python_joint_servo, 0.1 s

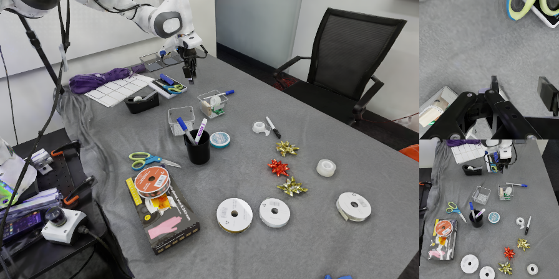R joints 26 55 -21 -73 18 129 48, 750 150 101, 6 -3 -100, 72 70 3, 52. Camera 264 -721 618, 40 62 -67, 82 -57 -5
arm.servo_j([0.461, 0.964, -0.362, -1.278, 0.307, 2.255, 0.845])
arm.gripper.move(0.052)

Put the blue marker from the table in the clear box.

arm.servo_j([0.462, 1.056, -0.394, -1.187, 0.196, 2.324, 0.700])
arm.gripper.move(0.051)
